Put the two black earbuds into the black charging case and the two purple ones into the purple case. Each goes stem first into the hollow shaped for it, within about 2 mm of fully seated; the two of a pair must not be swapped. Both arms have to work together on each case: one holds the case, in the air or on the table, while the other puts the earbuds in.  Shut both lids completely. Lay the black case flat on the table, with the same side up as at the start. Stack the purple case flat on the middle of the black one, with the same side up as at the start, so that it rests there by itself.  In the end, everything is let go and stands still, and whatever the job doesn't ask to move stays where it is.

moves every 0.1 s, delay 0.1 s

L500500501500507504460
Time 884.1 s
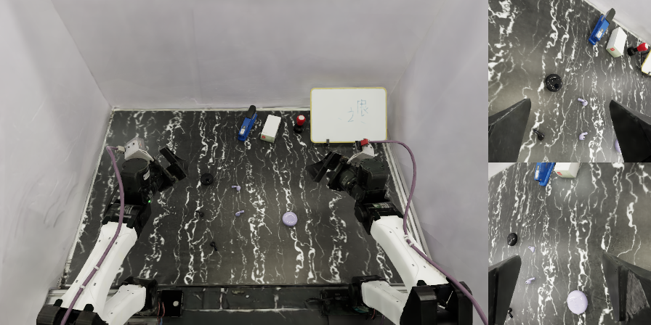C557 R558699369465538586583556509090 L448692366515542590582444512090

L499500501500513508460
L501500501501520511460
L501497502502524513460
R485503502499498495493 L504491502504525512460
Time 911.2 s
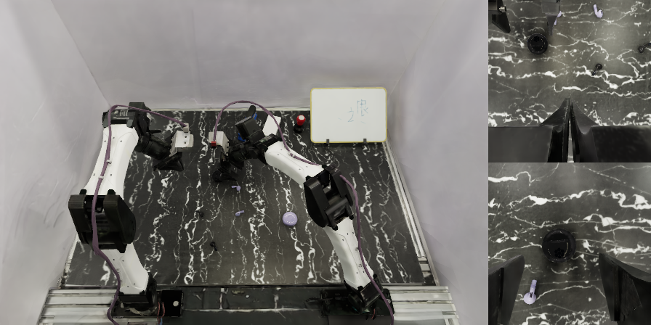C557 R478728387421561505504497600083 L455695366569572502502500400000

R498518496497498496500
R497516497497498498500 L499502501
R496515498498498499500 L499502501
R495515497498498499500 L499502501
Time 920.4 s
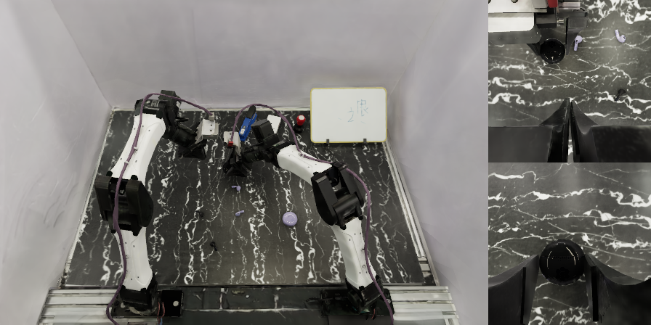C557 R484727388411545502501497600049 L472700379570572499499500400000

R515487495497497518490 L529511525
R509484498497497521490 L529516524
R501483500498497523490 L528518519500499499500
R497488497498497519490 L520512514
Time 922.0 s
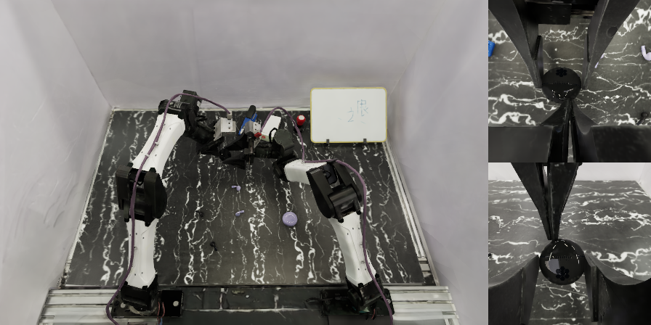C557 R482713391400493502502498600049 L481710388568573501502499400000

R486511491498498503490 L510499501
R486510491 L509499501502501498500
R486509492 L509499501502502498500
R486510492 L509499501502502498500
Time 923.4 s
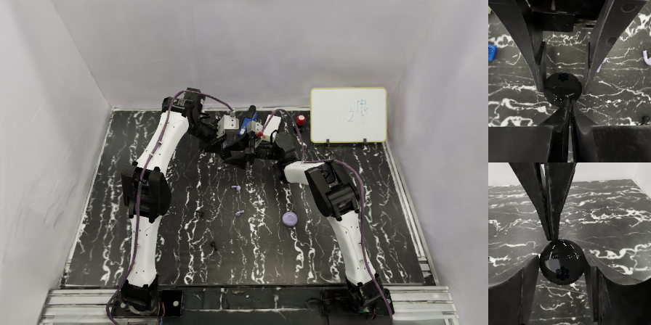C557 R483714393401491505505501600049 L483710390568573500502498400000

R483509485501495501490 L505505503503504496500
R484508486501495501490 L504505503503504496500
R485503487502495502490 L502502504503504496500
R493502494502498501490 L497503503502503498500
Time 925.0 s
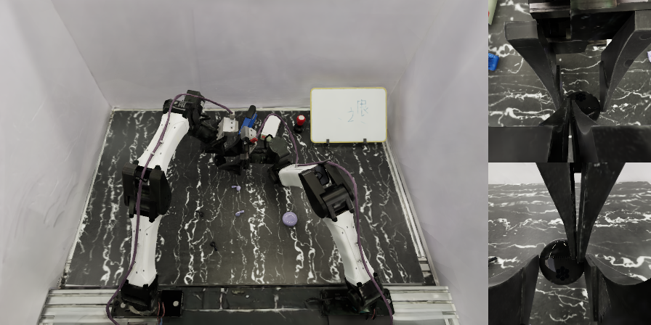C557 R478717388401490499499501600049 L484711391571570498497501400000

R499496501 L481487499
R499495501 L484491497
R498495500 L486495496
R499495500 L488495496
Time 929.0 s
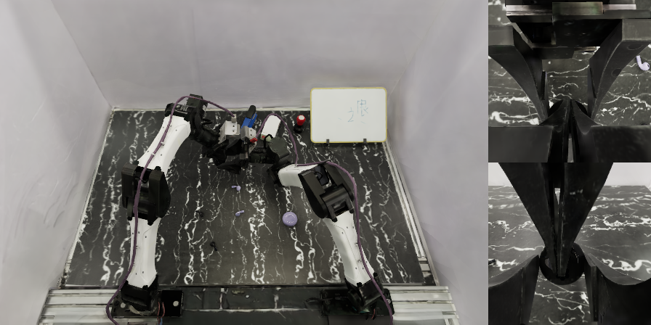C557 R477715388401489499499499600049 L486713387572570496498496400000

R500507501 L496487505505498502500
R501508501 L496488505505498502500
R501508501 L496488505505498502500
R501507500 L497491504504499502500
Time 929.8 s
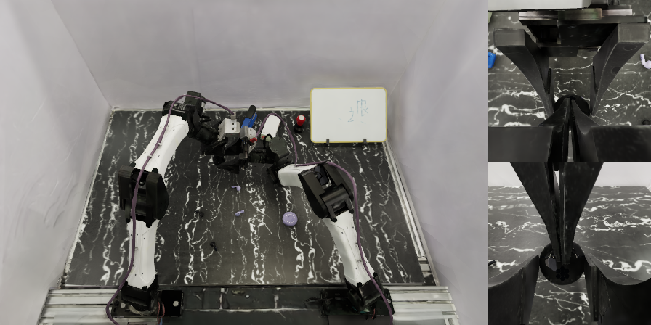C557 R477715388401489499500499600049 L485710388570571501500501400000

R501504500 L501501501
L501502501
L501503500
L501504499
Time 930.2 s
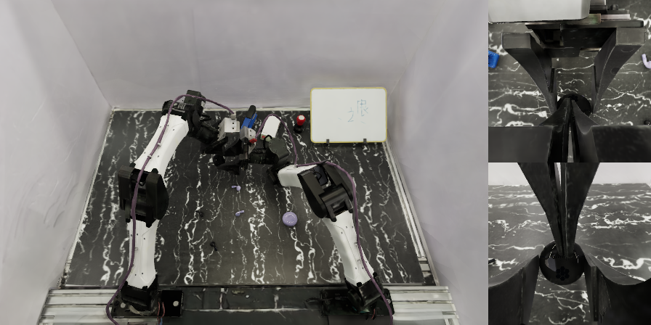C557 R477716388401489500500500600049 L485709389570571502500502400000

L500506498
L500506498
L500506498
L500506498
L500506498
L500505498
L500505498
L500504498
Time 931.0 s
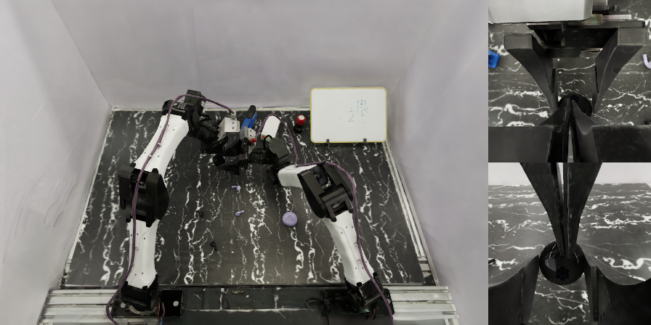C557 R477716388401489500500500600049 L485709389570571501500502400000

L500502499
hold
hold
hold
hold
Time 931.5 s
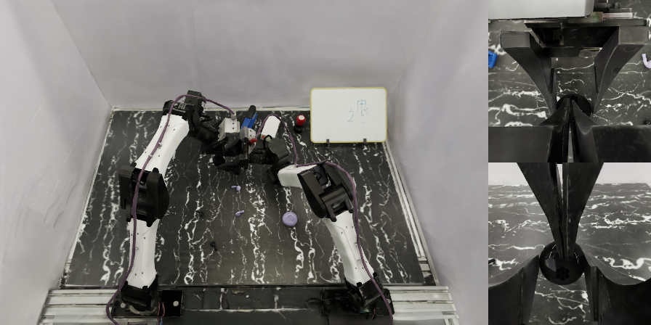C557 R477717388401489500500500600049 L485710389570571501500501400000

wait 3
L497502499
L493504499500499500500
L490505499
L490502501
L490496505505499499500
L490493507507499499500
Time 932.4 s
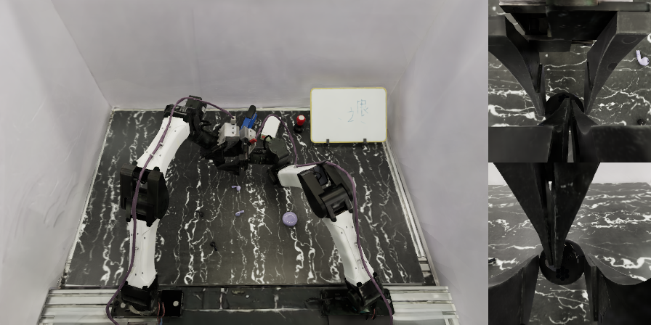C557 R477717388401489500500500600049 L484715386569572496500495400000

L491491507507500499500
R499497501 L488491508507499500500
R499496501 L487490508507499500500
R499496501 L486491508507499500500
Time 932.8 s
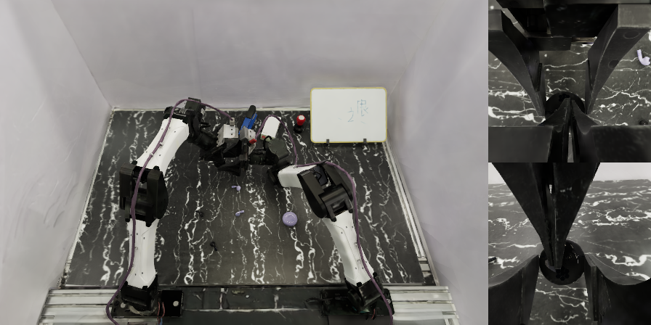C557 R477718388401490500500502600049 L484716386570571496500495400000

R499495501 L485492508507499501500
R499495501 L483493508507498502500
R499495501 L481494508506498503500
R500495501 L479495508506498503500
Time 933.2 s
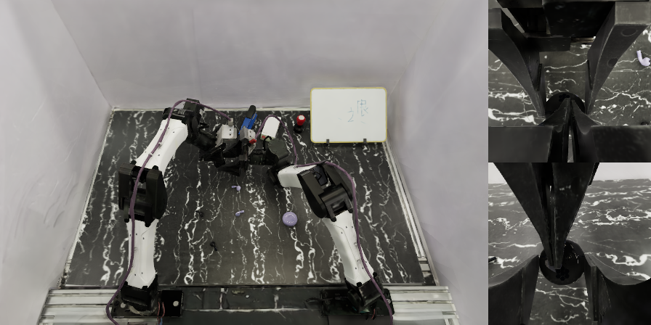C557 R477718387401490500499502600049 L484716386572569496499495400000

R500495501 L478494508506498503500
R500495501 L477493508506498504500
R500495500 L477493508506498505500
R500495500 L477492508506497505500
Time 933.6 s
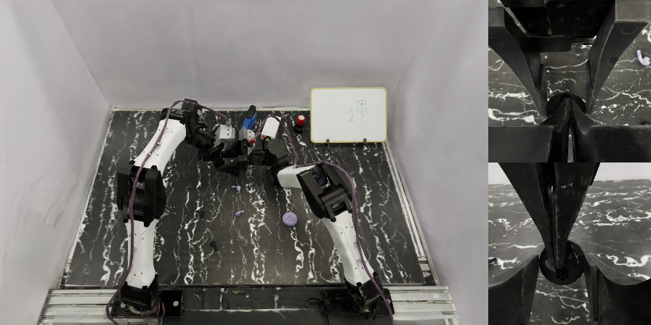C557 R477718387401490500500502600049 L483716386573568496498496400000

R500496500 L477491508506497505500
R500496501 L476490508506497505500
R500496501 L474487508506497506500
R501496501 L472484508506497506500
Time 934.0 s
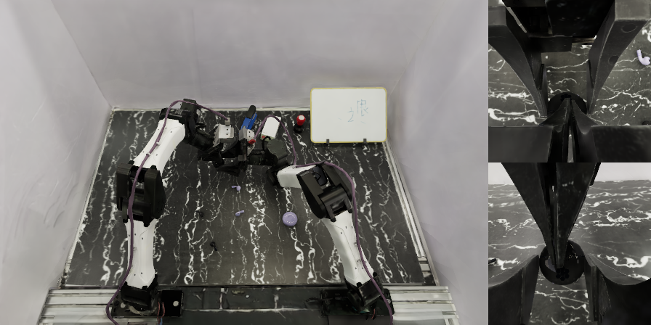C557 R476718387401490500499501600049 L483716386574567496498496400000

R501498500 L470482508505497507500
R502499501 L469479508506497507500
R502500501 L472482508505497507500
R502501502 L477488506505497506500
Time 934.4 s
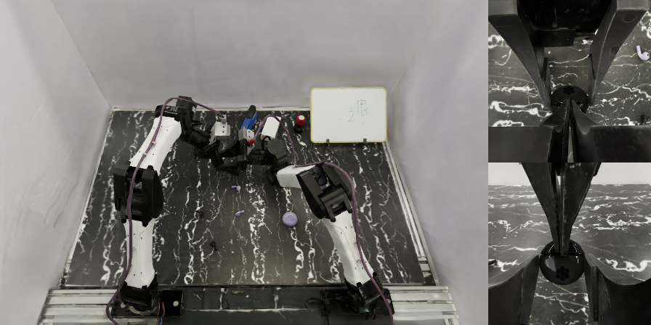C557 R476716387401489499499500600049 L479713387573568497499497400000

R502501502 L484490505505498505500
R501502501 L490490505505499504500
R500503500 L492489504505500503500
R499503499 L492489504505500503500
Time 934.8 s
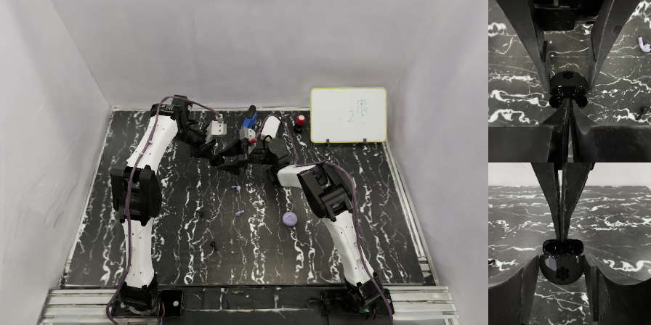C557 R477716388401488499499499600049 L476713387571570498501497400000

R499503499 L493488504505500502500
R499503499 L495488504505500501500
R499503499 L497489503504500500500
R499503499 L499490502503500500500
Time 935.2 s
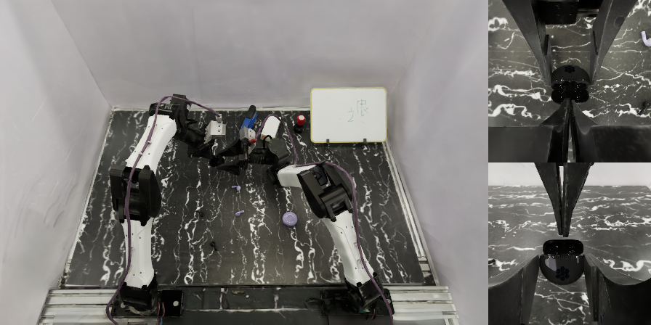C557 R477716388401488499499499600049 L474712388570572500501499400000

R499502499 L501493501
L501496500
hold
L501502499
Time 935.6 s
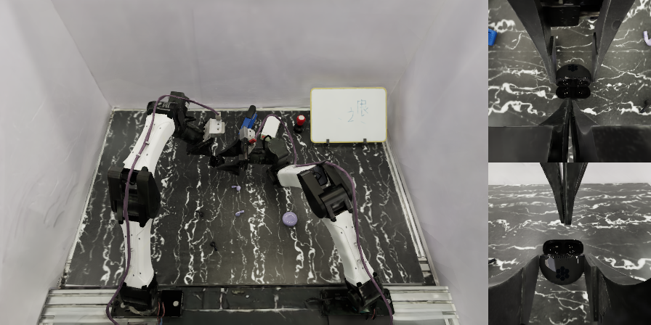C557 R477717388401489499499500600049 L474709388570572502501502400000

L501502499
L501502499
L501502499
L501502499
L501502500
L501502500
L501502499
L501502500
L501502500
L501502500
L501502500
L495498494501502506540
L490494488502505513540
L486495480503507520540
L485495474505509524511
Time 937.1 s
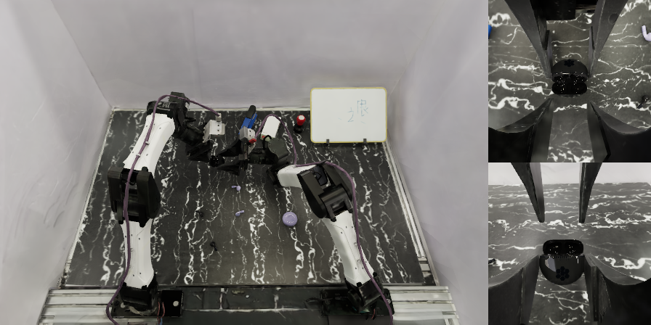C557 R477717388401489499499500600049 L472710387566575500500501400039

L487501465506511526507
L486508459506511527500
L486517457505510527500
L486522461507509526500
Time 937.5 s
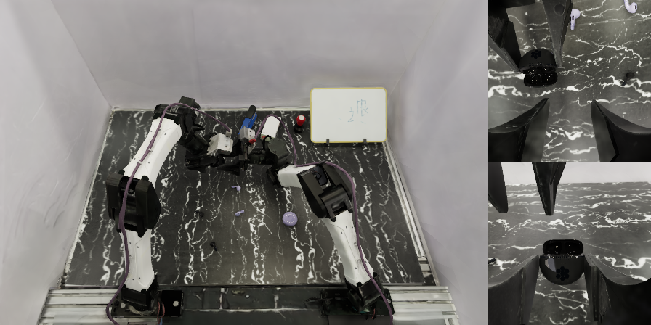C557 R477717388401489499499501600049 L471710375547588497489502401047

L489519477507506520500
L490521480508506519500
L492522482509505519500
L492522482507504518500
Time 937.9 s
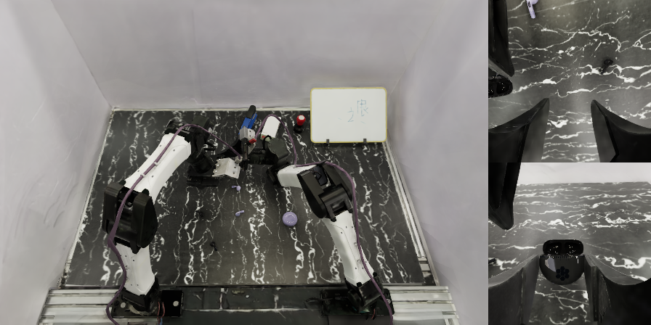C557 R477717388401489499499501600049 L469716364528596496479502402047

L494523479507505519500
L495524480508504520500
L494522483507503517500
L493523484507503518500
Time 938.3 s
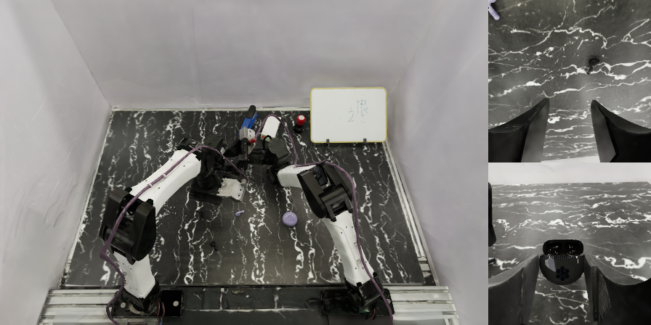C557 R477717388401489499499501600049 L469723355511599498471501404047

L494521489508502516500
L493521490508502516500
L493515493506501513500
L495513497506500511500
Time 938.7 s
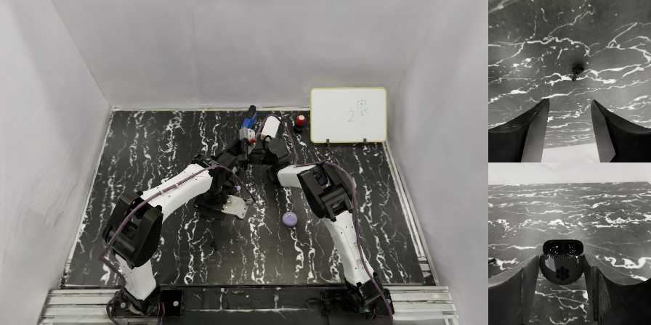C557 R477717388401489499499501600049 L469729349496600501465500406047

L494514499505500510500
L492517498504500510500
L492518497502500510500
L493518497502500509500
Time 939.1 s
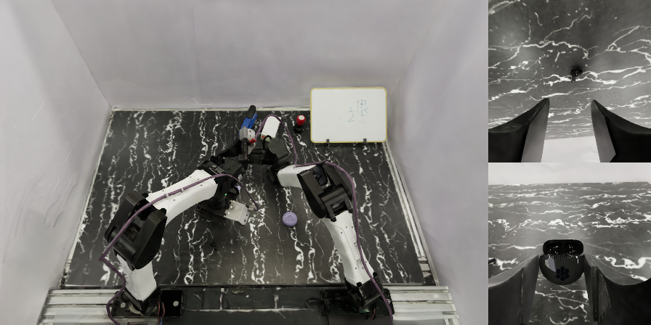C557 R477717388401489499499501600049 L469731348490599506463502407047

L493519497501500509500
L493520495501500509500
L493519496501500509500
L493516496501500508500
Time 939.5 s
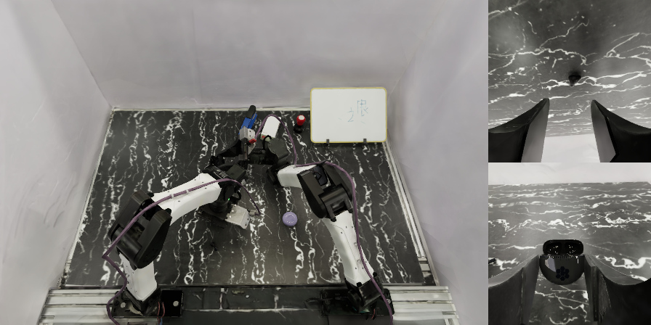C557 R477717388401489499499501600049 L469734347486599507462501408047

L493513498500499506500
L493510498500499505500
L493510498500499505500
L493510498500499505500
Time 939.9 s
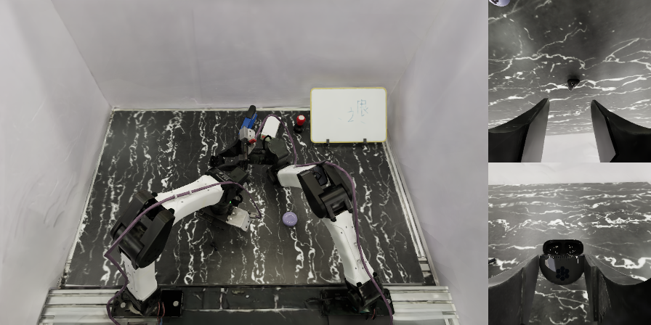C557 R477717388401489499499501600049 L469735347484598508462501408047

L493510498500499505500
L493509498499499504500
L496505499
L498502500
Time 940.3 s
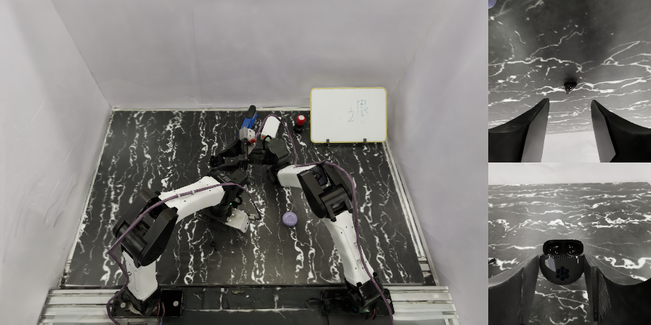C557 R477717388401489499499500600049 L468737346481598507462499407047

hold
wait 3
L498499500500502500500
L497498501
L497498501
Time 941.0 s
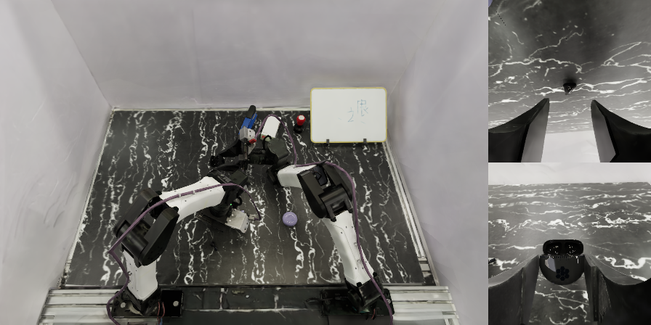C557 R477717388401489499499500600049 L467738346480598507462499407047

L499496502501503500500
L500496502501503500500
L500496502501503499500
L500496502501503499500
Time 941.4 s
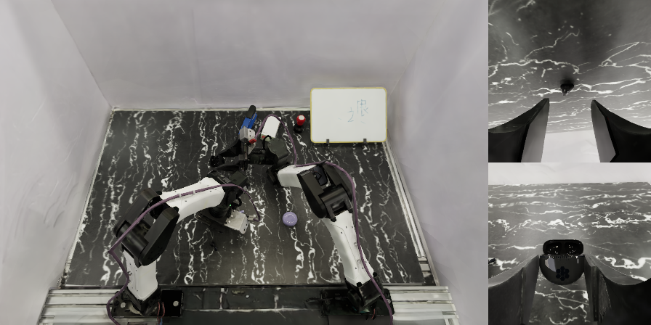C557 R477717388401489499499500600049 L467738346479598507462499407047

L501496502501503499500
L501495503
L501494503
L501495502
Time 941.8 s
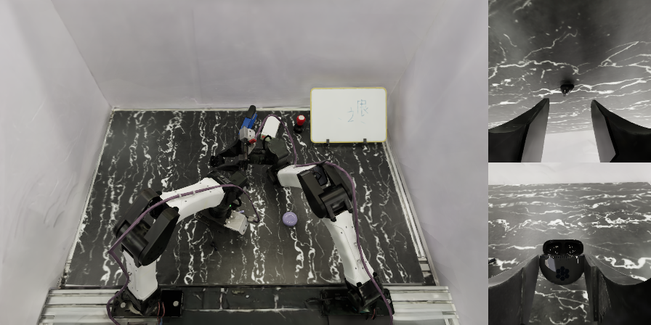C557 R477717388401489499499500600049 L467738346479598507460499408047

L501496502
hold
hold
hold
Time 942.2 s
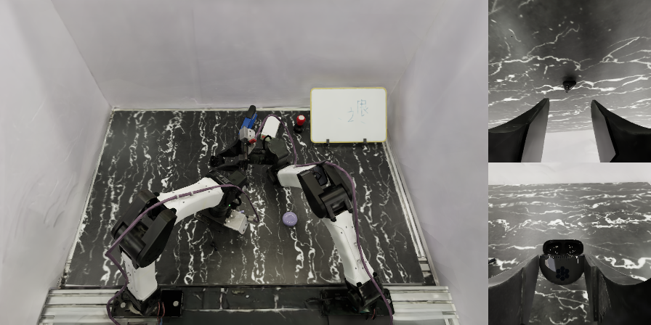C557 R477717388401489499499500600049 L467737347480598509459500409047

L499505501
L499509501
L499512501
L498515500
L497515500
L497516499
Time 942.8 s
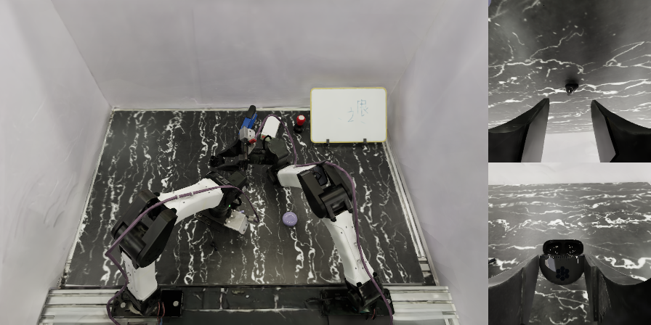C557 R477717388401489499499500600049 L468738347482598510459502409047

L497518499
L497517498498499502500
L497517498498499502500
L497516498498499502500
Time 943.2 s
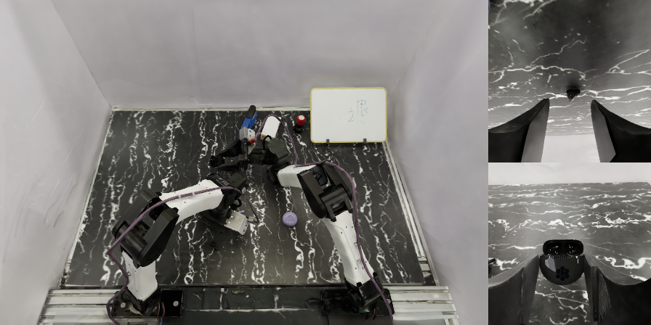C557 R477717388401489499499500600049 L468740347482598511460503409047

L497514498498499502500
L496513497497499502500
L496511497497499502500
L496510497497499502500
